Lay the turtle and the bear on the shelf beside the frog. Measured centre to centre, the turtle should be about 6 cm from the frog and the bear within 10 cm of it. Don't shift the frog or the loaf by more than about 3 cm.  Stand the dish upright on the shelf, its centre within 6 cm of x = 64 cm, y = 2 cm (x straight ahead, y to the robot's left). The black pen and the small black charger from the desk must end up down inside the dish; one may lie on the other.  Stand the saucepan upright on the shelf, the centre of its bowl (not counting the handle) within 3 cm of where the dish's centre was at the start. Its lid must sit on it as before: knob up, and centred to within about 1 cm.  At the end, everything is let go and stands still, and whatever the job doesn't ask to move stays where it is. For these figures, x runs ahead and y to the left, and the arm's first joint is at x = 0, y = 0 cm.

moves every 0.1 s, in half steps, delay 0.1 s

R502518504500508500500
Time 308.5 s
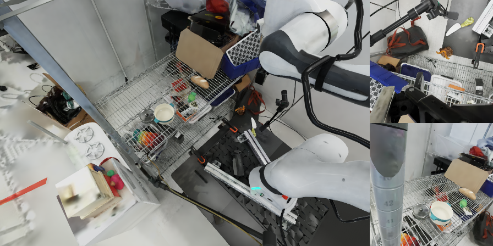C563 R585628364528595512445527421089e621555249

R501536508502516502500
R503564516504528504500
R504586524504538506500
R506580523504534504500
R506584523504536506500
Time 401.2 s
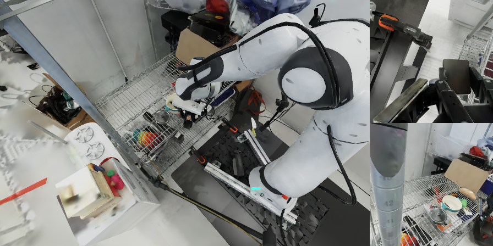C563 R508702350485591461410504543035e574559312

R465506570504510498490
R463506576504510496490
R460506587504512496490
R465506568502510496490
R463508572504510496490
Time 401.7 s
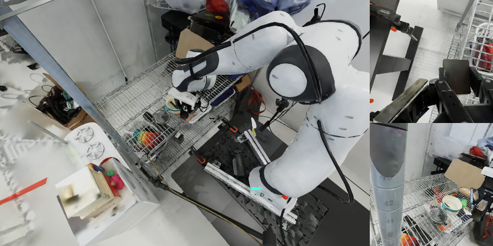C563 R503702364483592465413503550035e571563317

R461510575504510496490
R456510587506512496490
R463508568504508496490
R463512570504510496490
R461514573506512496490
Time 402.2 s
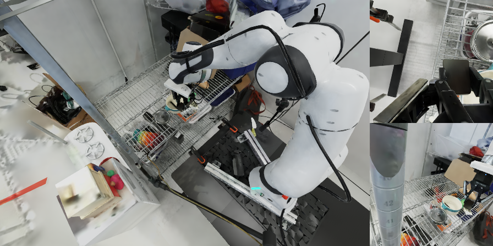C563 R498702377482594470417502556035e568568322

R456516585508514497490
R461514565506510496490
R461530565506510496490
R461546567506512494490
R461556573508514495490
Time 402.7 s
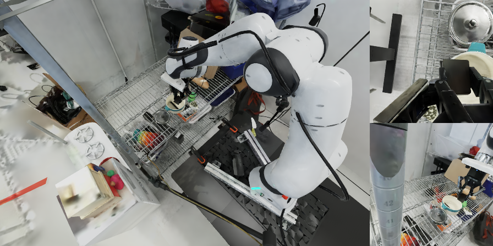C563 R493705389481595475422501562035e564574327

R463576566508512497490
R466592554508508497490
R471596542508506499490
R474578532508504499490
R478566523506504498490
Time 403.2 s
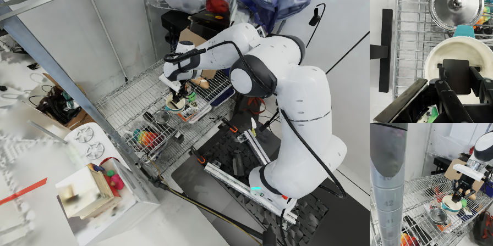C563 R491718397482596478425501567035e560583333

R481554517506502498490
R481548515506502500490
R483544513508502501490
R485534511508502501490
R485530507506502500490
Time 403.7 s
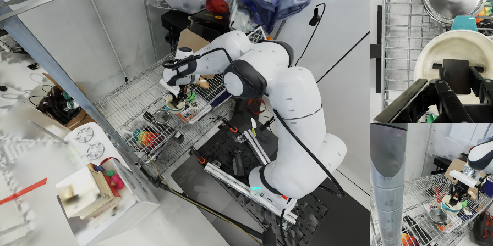C563 R490726398482596479426501567035e557589336

R485526507
R485526507
R485526507
R485526507
R485524507
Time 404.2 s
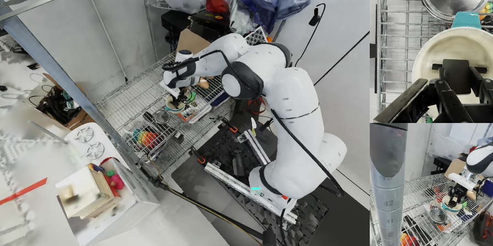C563 R490729398483596479426501568035e556591337

R484520505
R484518505
R484514505
R486510505
R486510505504500500514
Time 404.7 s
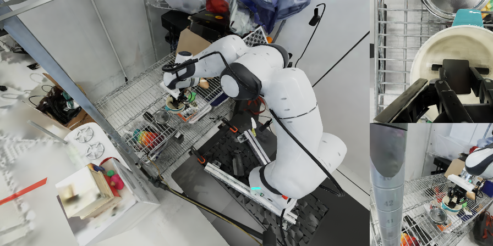C563 R490731398483596479426501568035e556593337

R486508505504500500510
R488508503504500500510
R492508503
R496504502
hold
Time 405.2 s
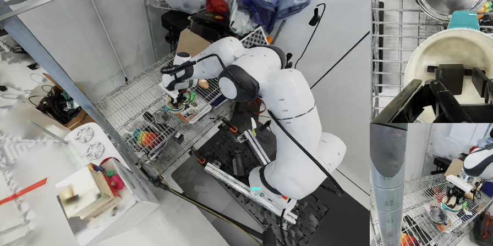C563 R488732399483597481426500567045e555594337

hold
hold
hold
hold
hold
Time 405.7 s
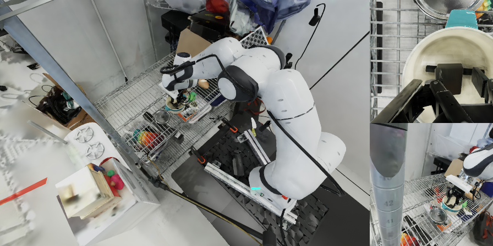C563 R488732399482597482426500568045e555592336

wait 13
R502478494
R507458490
R511418485500500500506
R518386477498500500506
R524362472498502500510
R530350468498502498505
R536354466498502498507
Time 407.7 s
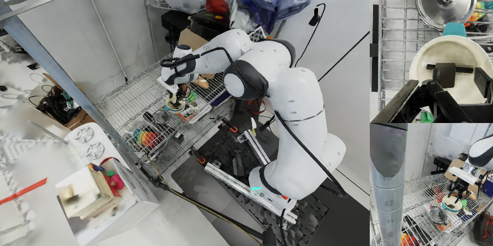C563 R488714398481596481425498567055e558583332

R538360467
R536384470500504496505
R534404474500506494500
R529442480500506494500
R525472486501504492500
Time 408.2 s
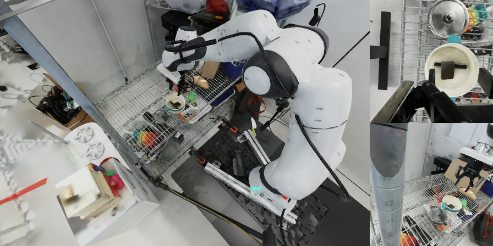C563 R490692394479596481425497567060e565571324

R521492491501504492500
R518502495501504492500
R516502499501504492500
R514500501503504492500
R512498503502502494500
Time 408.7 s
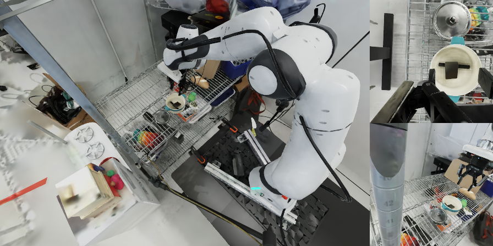C563 R492692393480596480426499567060e566568322

R508498501
R504496500
hold
hold
hold
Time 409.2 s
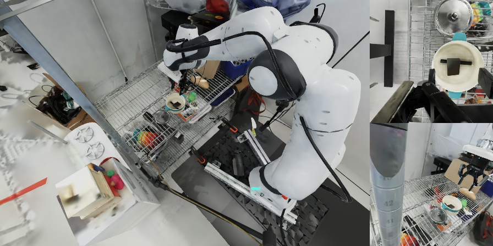C563 R493691393482597481426499568060e566568321

hold
hold
hold
hold
hold
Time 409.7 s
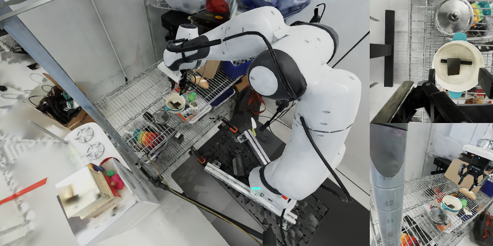C563 R493691393482597481426499568060e566568321

hold
hold
hold
hold
hold
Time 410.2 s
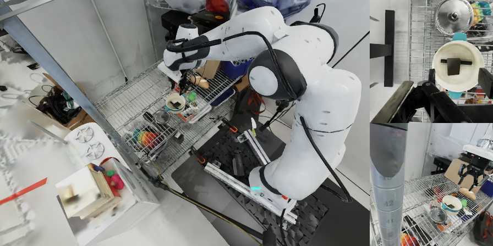C563 R493691393482597481426499568060e566568321

hold
hold
hold
hold
hold
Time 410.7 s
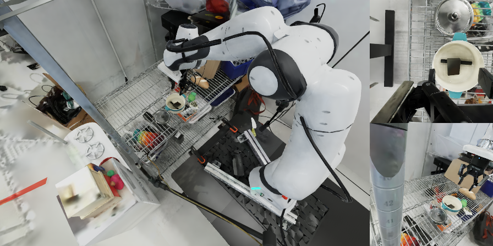C563 R493691393482597481426499568060e566568321

done
